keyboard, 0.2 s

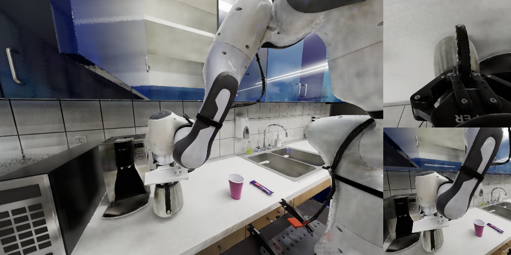R -121 320 451, -8 94 34, -98 0 -22, 20. Camera 497, 0 13 99, 100 4 0

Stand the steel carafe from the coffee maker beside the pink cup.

> d40 w2 e7 x20
